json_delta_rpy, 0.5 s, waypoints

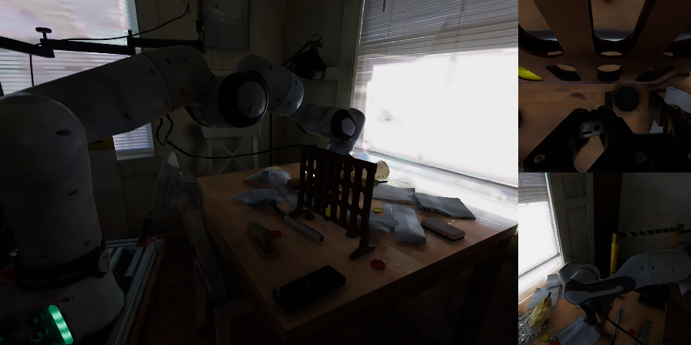R 563 331 36, -46 -20 -86, -40 92 0, 45. Camera 260 -430 422, 15 94 -31, 99 -16 0

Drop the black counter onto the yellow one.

{"arm": {"position": {"x": -4.0, "y": -4.9, "z": -23.6}, "rotation": {"roll": -0.6, "pitch": 0.8, "yaw": 0.0}}}
